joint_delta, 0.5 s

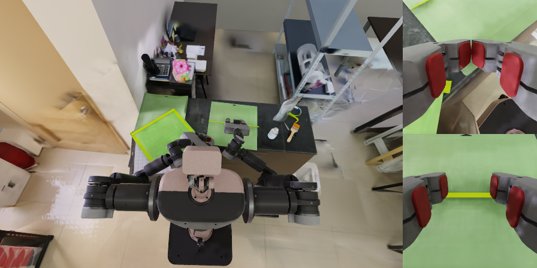R joints -72 106 -147 83 -35 -85 -117, 626 -219 23, 72 -8 -69, -13 -99 -2, 74. L joints -102 -112 157 -93 13 78 -22, 476 -56 16, 48 -49 -73, -73 -68 -2, 11. Camera -191 1 1250, 50 1 -87, 2 -100 1

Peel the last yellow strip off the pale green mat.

R462502467560478445494501 L496493500508498510496499
